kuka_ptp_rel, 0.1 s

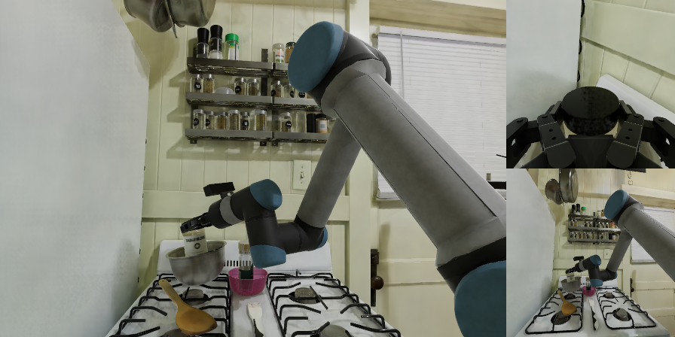R joints -167 -54 115 -220 -76 -12, 637 346 182, 83 44 -35, 50 -86 10, 61. Camera -163 500 294, 92 -39 8, -39 -92 2

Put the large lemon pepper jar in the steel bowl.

PTP_REL {A1 -0.08, A2 0.17, A3 0.03, A4 -0.18, A5 0.07, A6 -0.03}
GRIP(21.0)
